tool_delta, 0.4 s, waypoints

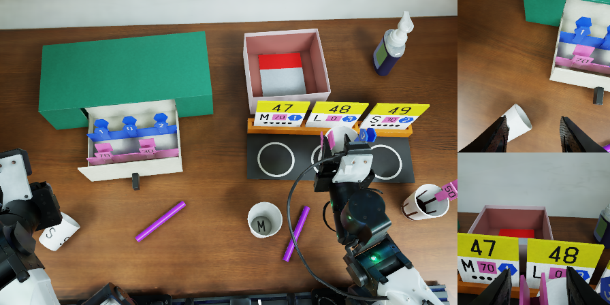R 219 695 285, -3 14 99, 100 -6 4, 37. L -331 656 172, -20 78 59, 95 0 32, 36. Camera 897, 1 93 36, 100 -1 0

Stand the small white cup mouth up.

R491498500500497498501 L500500500500500500501
